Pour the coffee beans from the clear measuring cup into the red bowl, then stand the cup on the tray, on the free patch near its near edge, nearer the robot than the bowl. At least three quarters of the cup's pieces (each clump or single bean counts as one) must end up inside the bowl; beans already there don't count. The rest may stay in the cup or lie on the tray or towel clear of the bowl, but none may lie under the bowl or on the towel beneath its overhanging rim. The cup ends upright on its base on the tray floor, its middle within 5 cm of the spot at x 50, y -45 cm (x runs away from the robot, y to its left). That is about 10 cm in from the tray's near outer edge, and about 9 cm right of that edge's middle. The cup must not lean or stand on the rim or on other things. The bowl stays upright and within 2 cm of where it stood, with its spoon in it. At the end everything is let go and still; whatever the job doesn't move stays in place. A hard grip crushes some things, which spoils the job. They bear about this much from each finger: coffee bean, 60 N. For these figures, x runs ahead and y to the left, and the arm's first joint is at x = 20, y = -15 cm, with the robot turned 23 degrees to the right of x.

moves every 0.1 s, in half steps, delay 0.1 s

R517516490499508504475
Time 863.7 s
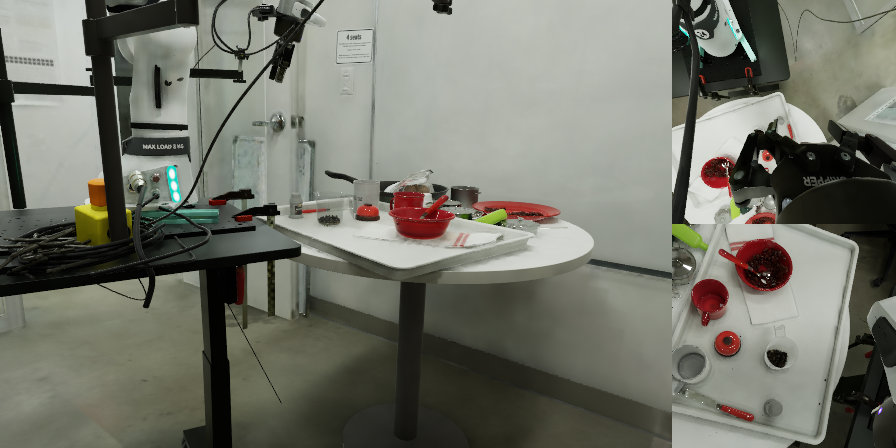C513 R457481593472596505471487595084e397383506

R537532479499514510475
R554550470498522514478
R568562463499526518487
R572566466499528518495
R571568468501528519500
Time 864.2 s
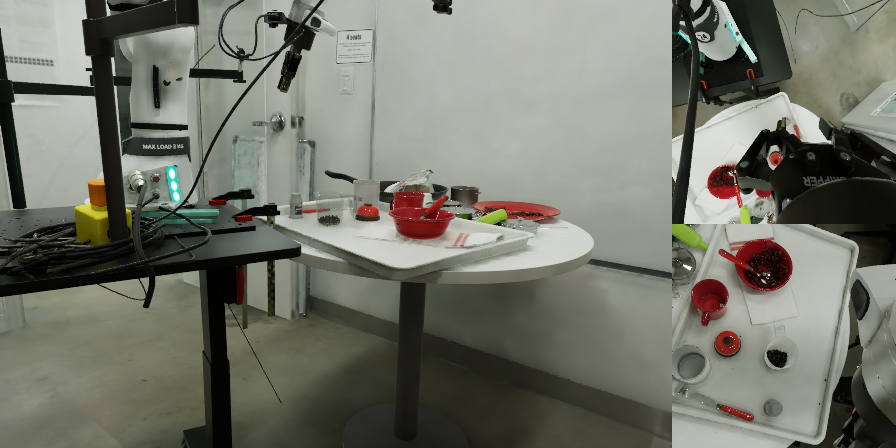C513 R464487588467594505481488597059e403383509

R570566474503526518500
R569562478503526518500
R570560480503526518500
R572560481503526518500
R574560481503526518500
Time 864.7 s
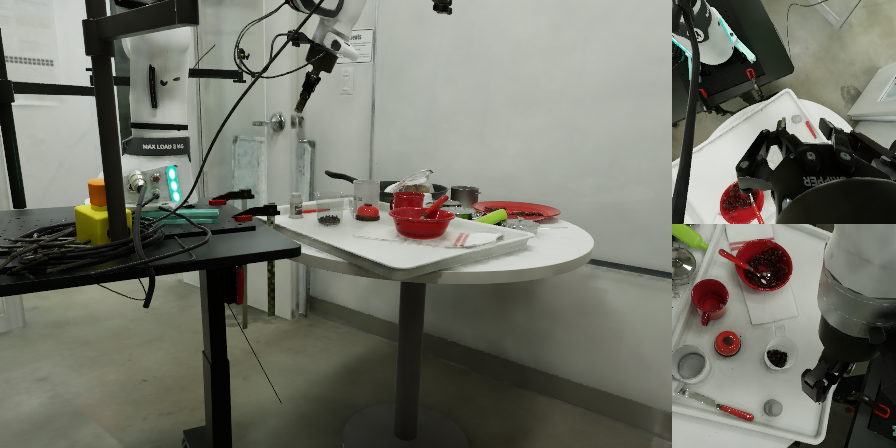C513 R475500580458590510500489599059e416383514

R576562482503526518500
R576564480503526518500
R576566480504524516500
R576568480504524516500
R576568480504524516500
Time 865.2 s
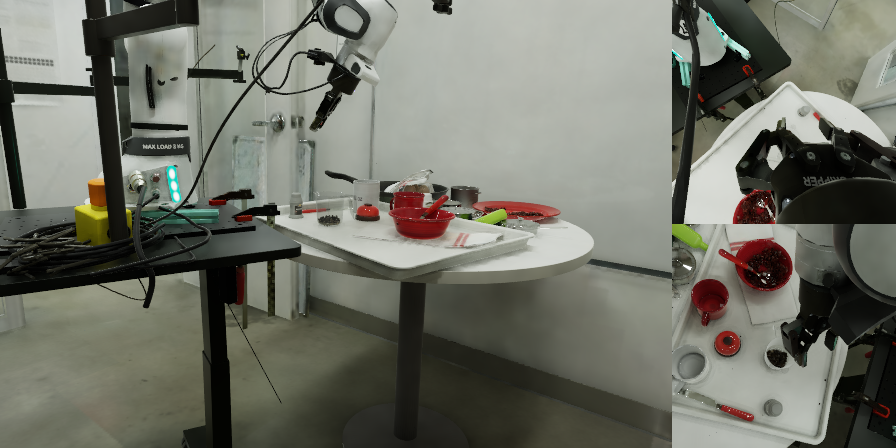C513 R487512573450585517517490598059e431387519

R576568482504524516500
R576570480504526516500
R574570479503526518500
R574570479503524518500
R572568479503524518500
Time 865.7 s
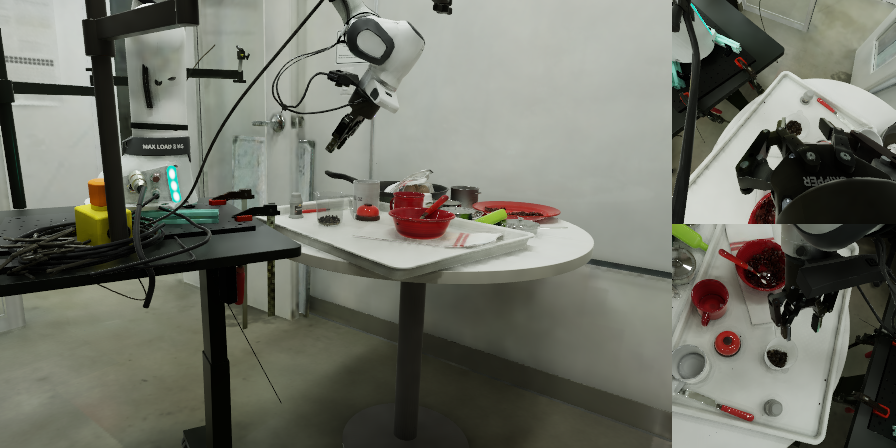C513 R498524567446580525533493594059e447394522

R570568478503524518500
R566562479503522518500
R551544487502516515500
R544536492503514513500
R538528496503514513500
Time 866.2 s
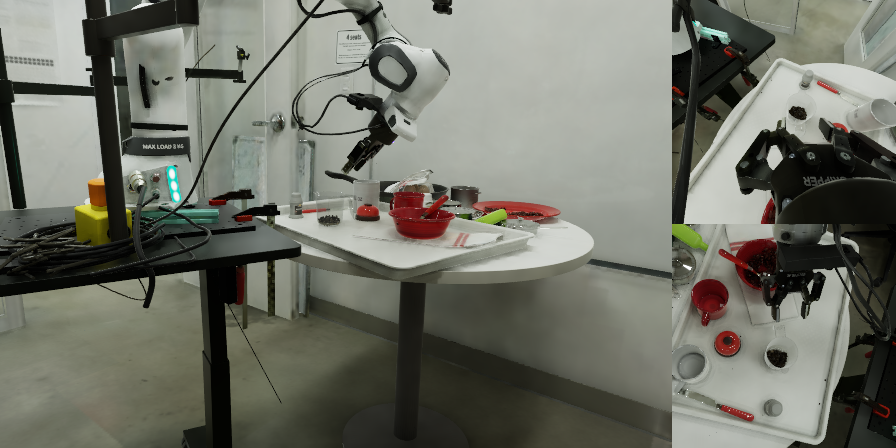C513 R509537562443576532545496589059e461404523

R535524495501514511500
R531520494501514511500
R526516495501512511500
R523512498501512511500
R521510500500510508500
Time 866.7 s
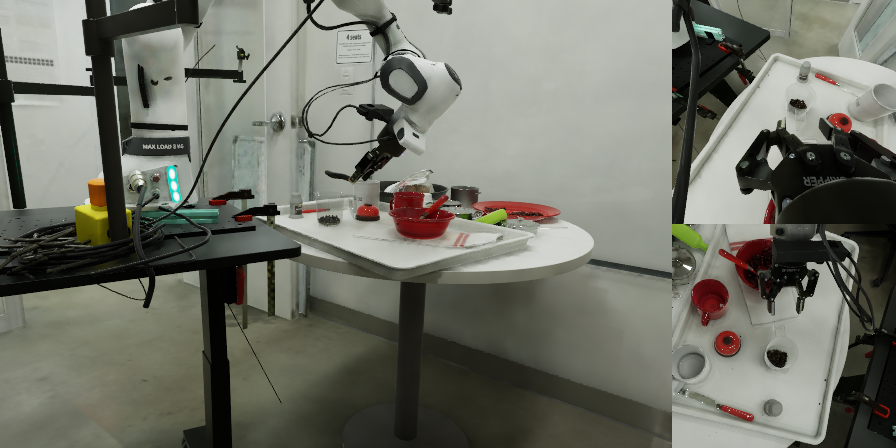C513 R514542560442574535550498587059e467410523

R521510500500510508500
R519508499500510508500
R517508499500510508500
R515504500500510506500
R510500501500508506500
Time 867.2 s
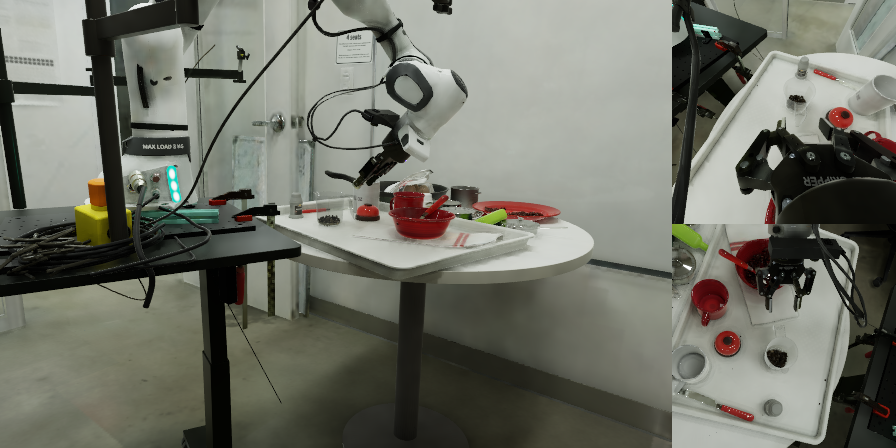C513 R516545559442573536552499585059e470413523

R507496504500506506500
R507492504500506506500
R505492504501506504500
R505492504501506504500
R504494501501504504500
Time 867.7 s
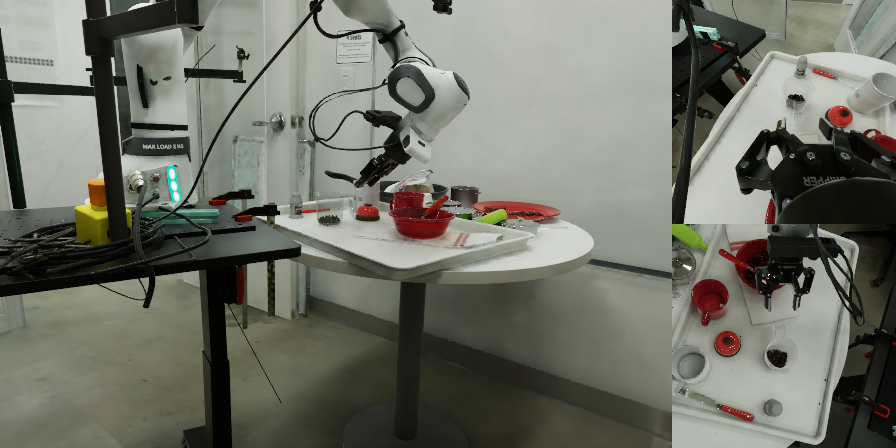C513 R517545559441572537554500584059e470414522

hold
hold
hold
hold
hold
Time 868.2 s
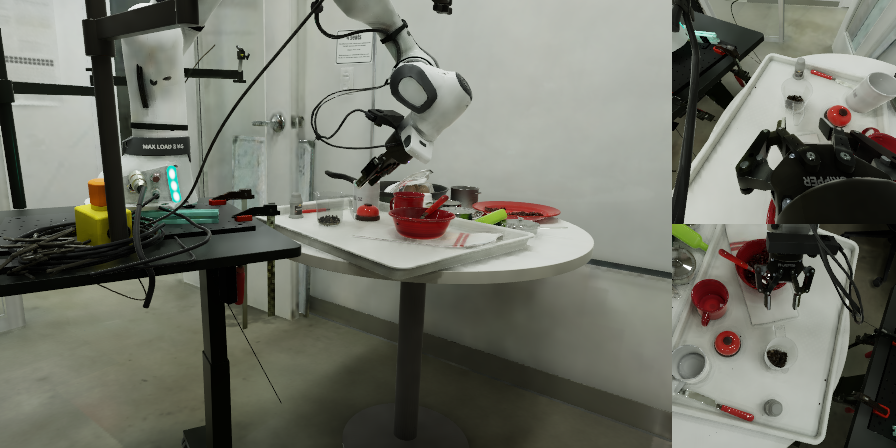C513 R517545559441571539555500584059e471415522

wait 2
R488514507
R477526514
R462542523
R453556528
R452558530
R455556527500496494500
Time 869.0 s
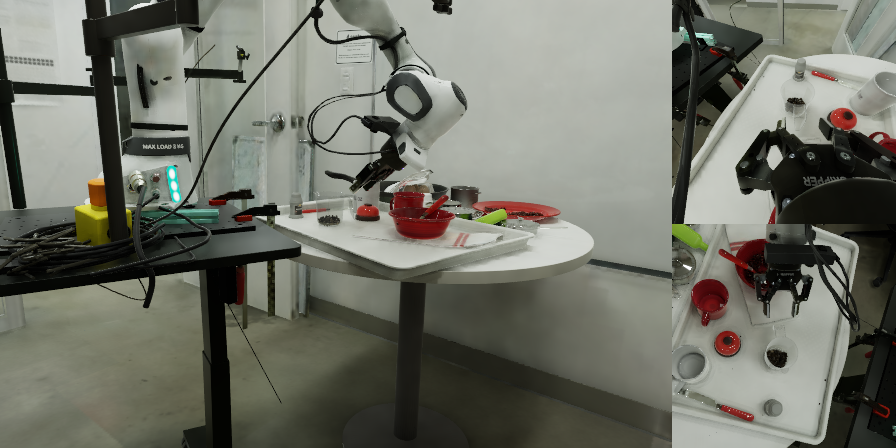C513 R513549562439569539555502583059e472416523

R465542519500496492500
R474530511500496492500
R484518506502498492460
R489512501502498492460
R494510500502498492460
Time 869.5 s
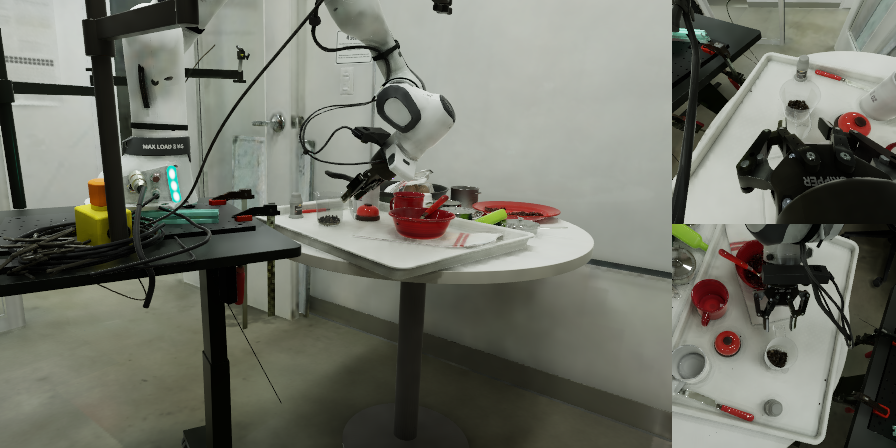C513 R508555565438569538555503583052e473418526

R494510500502498492460
R494510500502498492462
R494510498502498492470
R494508498502498492474
R494508500502498492474
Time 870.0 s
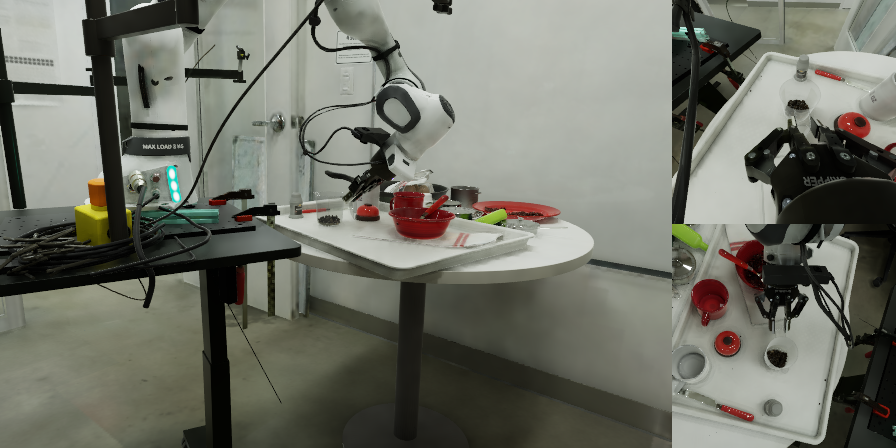C513 R508555565439569538555502584026e472418526

R494508500500498494474
R494506500
R494506500
R494508500
R494506500
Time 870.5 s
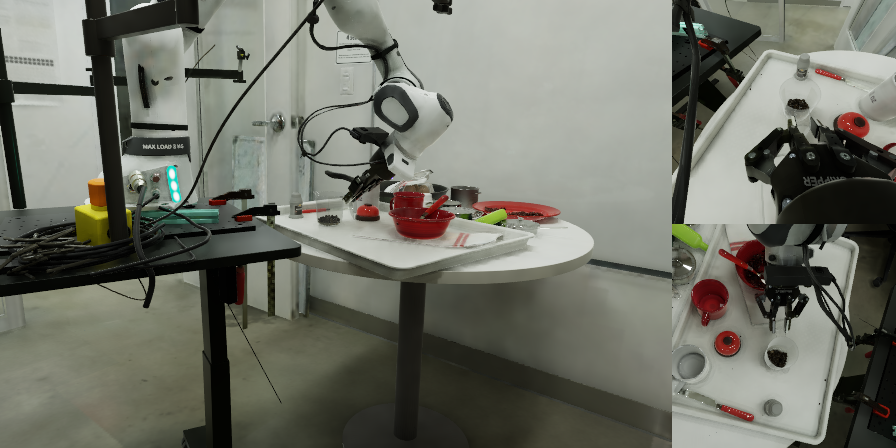C513 R508555565440570538555501584026e472417526

R494490500
R494474500
R494440500496502493490
R494406498493504488490
R498374493486510482490
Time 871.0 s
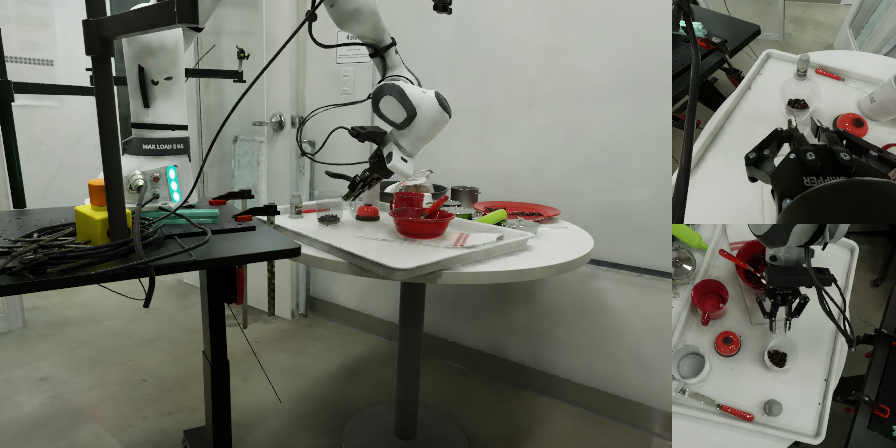C513 R508554565442572538555499584026e470414525

R497354489480514476490
R492382485482512483490
R484420483486508490490
R483458481488504497490
R487484480489502501490
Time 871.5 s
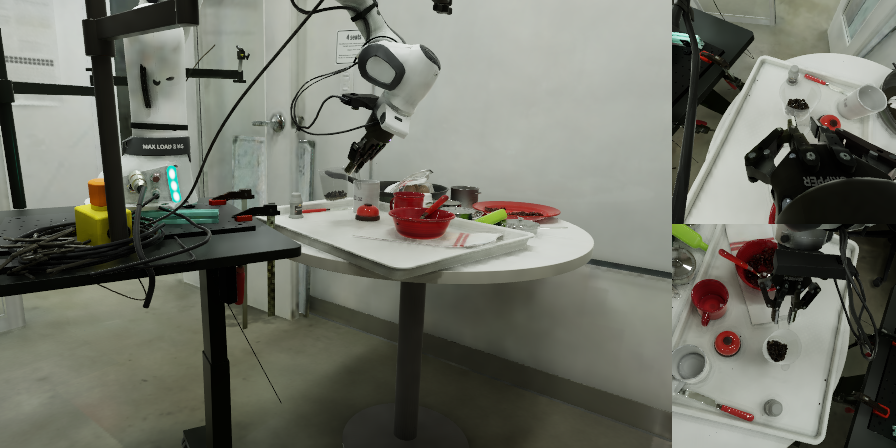C513 R510536566453580538559496580026e456401523

R491494481491502504490
R496492484491500504490
R499488489493500502490
R501486496
R500486500
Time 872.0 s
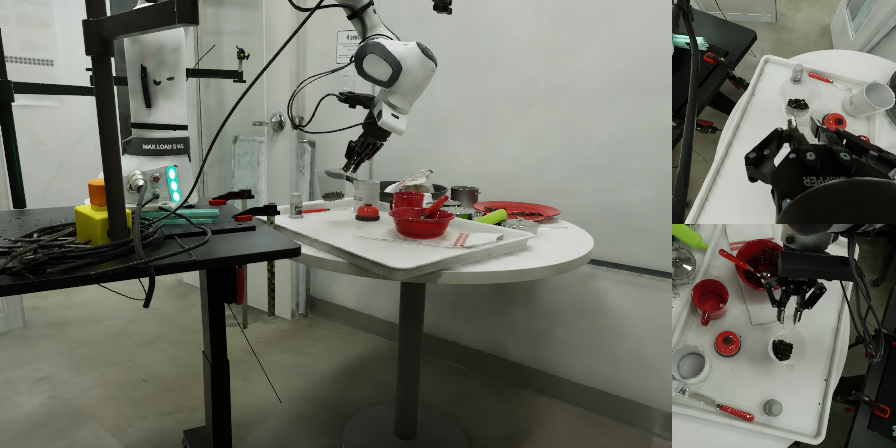C513 R508536564453581535560500580026e455399523

R499488502
R498492501
R496496499
hold
hold
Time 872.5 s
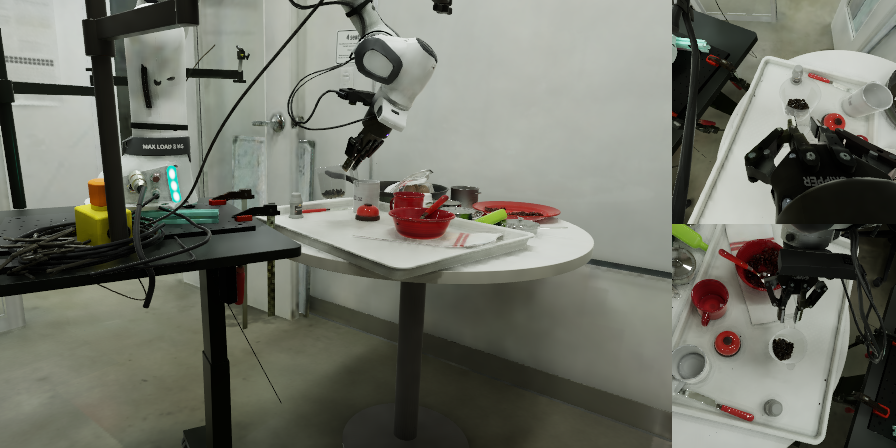C513 R508534564453581535560500580026e454398523

hold
hold
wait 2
R513496491494502492490
R524488482490504485490
R545478465479510471490
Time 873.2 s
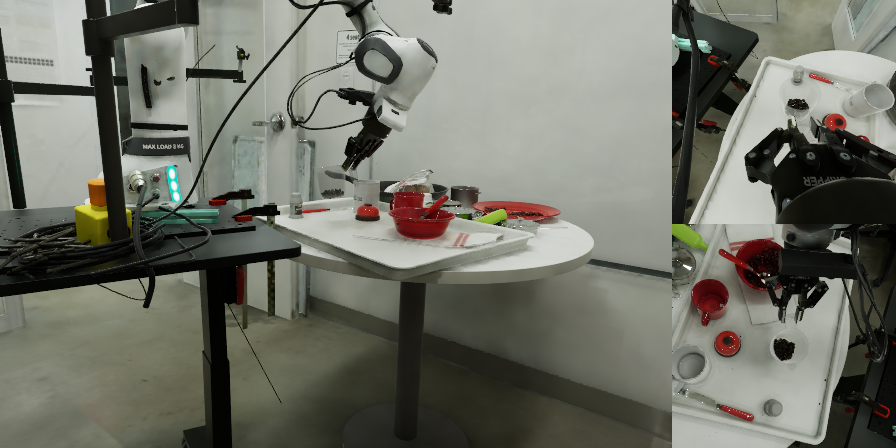C513 R508534563453582534560501580026e453398523

R559468452473516463490
R561464444468518458490
R560464440466520457490
R539474457476516468490
R540478455477516471490
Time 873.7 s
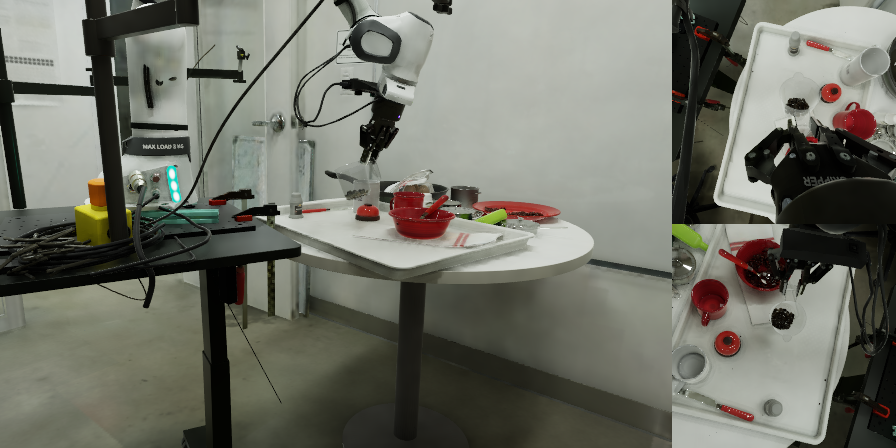C513 R521529554473594521566502575026e446394521

R548482449474518468490
R541490457478516473490
R547488459477516473490
R554486455473518470490
R545490467478514475490
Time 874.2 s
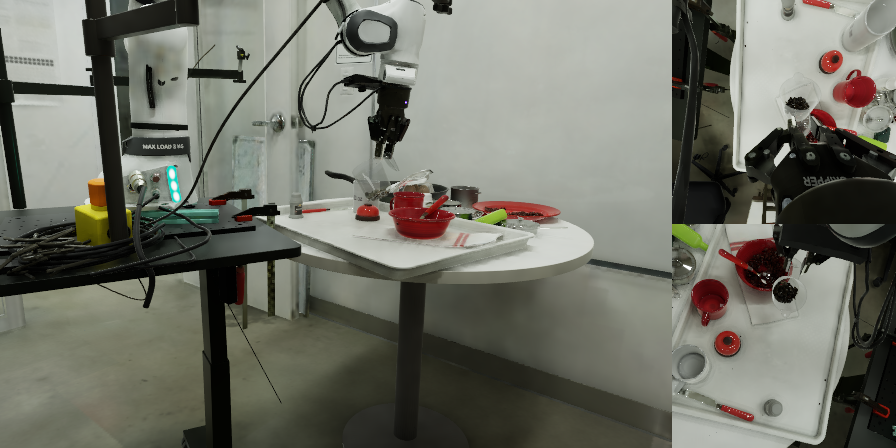C513 R530525544490599507573502568026e442391520

R549490466477516473490
R556490462473518472490
R566490456465520467490
R571492460464520467490
R575498469462520466490
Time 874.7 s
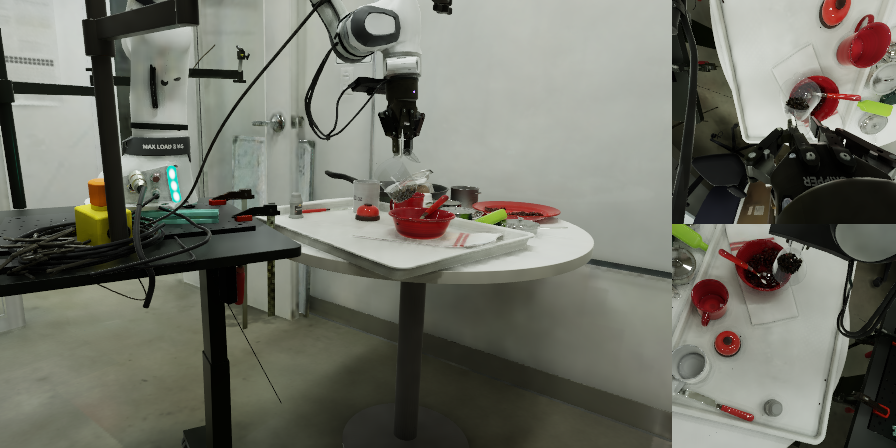C513 R540522534506599486581503559026e442391521

R579504477461518468490
R581510485459516470490
R579516493456516471490
R570518501454514472490
R562520507451512474490
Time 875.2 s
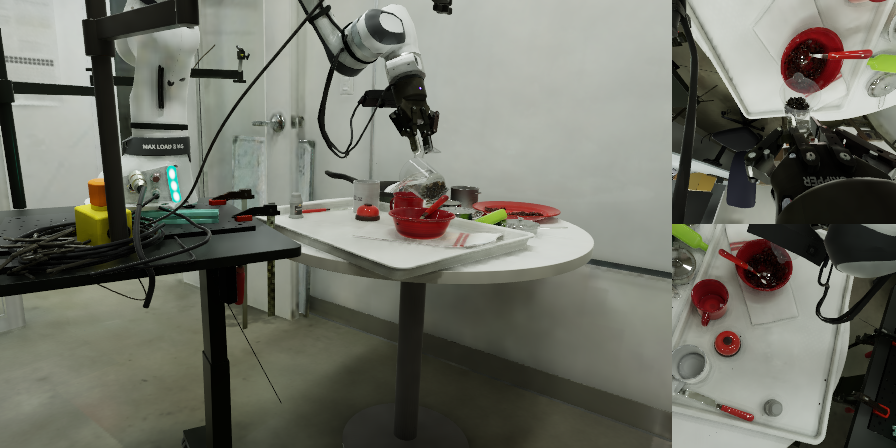C513 R551520528521589460588501548026e444394528

R548520520449508473490
R538522529449506473490
R522524541449502475490
R509526548447500475490
R508522540461498483490
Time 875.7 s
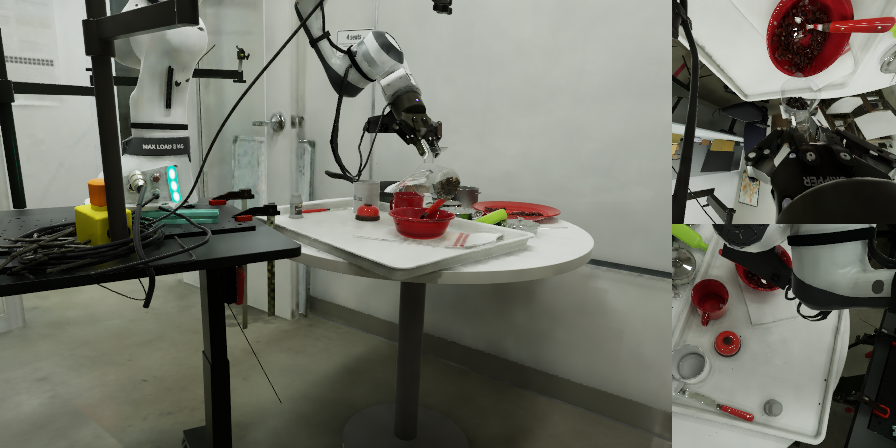C513 R555522531530568433591500542026e448403544

R506522537465498484490
R508520531469498485490
R507518527469498485490
R506518524476496491490
R506520524477496492490
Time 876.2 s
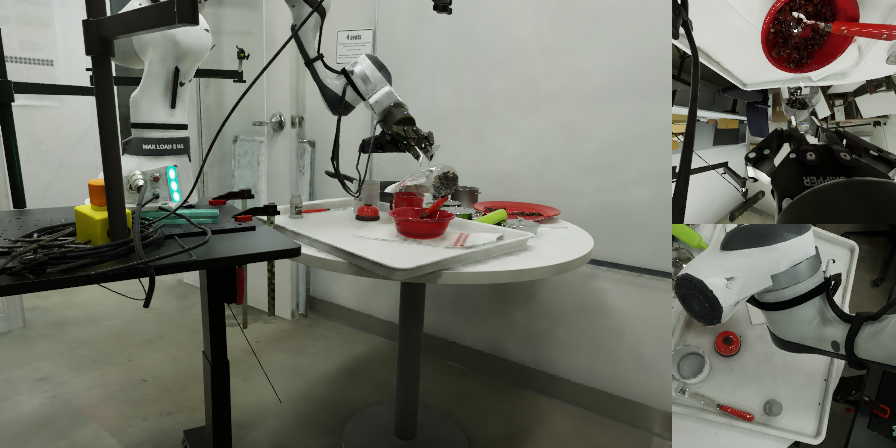C513 R554524537536549421591499541026e447411556

R504518522479496492490
R504516522479496492490
R502518523479496494490
R501518525479498494490
R502520523481498495490
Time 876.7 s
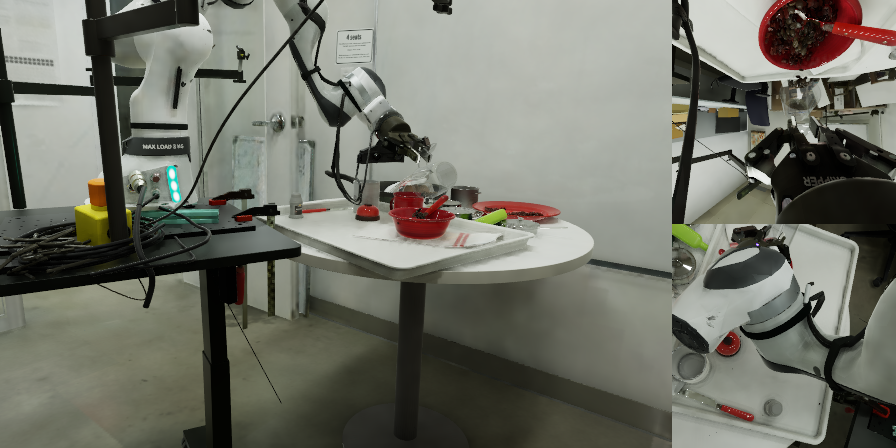C513 R553525540539537416591499541026e446417563

R503520518486496498490
R505520512492496500490
R504518507
R505516505
R505514505
